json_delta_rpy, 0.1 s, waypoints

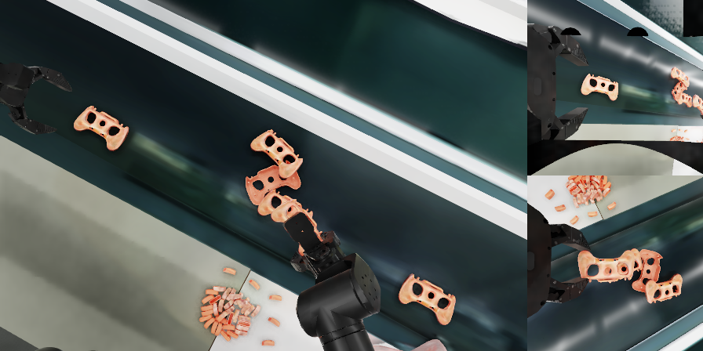R 481 -206 67, 5 13 -99, 95 -32 0, 69. L 397 507 99, 14 -38 -91, -95 -32 -1, 102. Camera 445 -85 1050, 12 8 -99, 58 -81 0

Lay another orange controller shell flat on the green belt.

{"right": {"position": {"x": 0.8, "y": -35.8, "z": -2.6}, "rotation": {"roll": 0.0, "pitch": 0.0, "yaw": 0.3}, "grip": 0.33}, "left": {"position": {"x": -0.2, "y": 0.0, "z": 0.3}, "rotation": {"roll": -0.4, "pitch": 0.3, "yaw": -0.4}, "grip": 0.93}}
